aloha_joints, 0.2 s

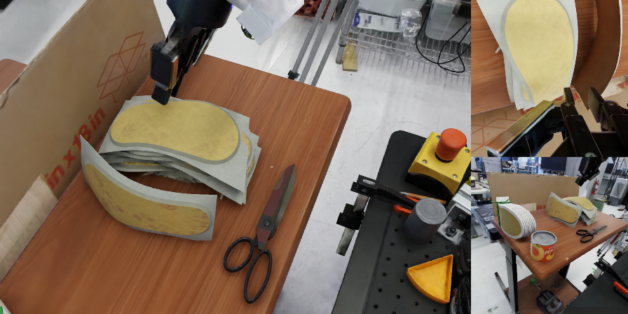R joints 39 30 -56 -114 64 125 -52, 634 -47 162, 26 36 -90, -3 93 36, 24. Camera 363 353 670, 23 -54 -81, -92 -40 0
[0.689, 0.528, -0.972, -1.991, 1.110, 2.179, -0.904, 0.27]

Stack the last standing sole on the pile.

[0.863, 0.481, -1.019, -2.082, 1.052, 2.331, -0.796, 0.27]
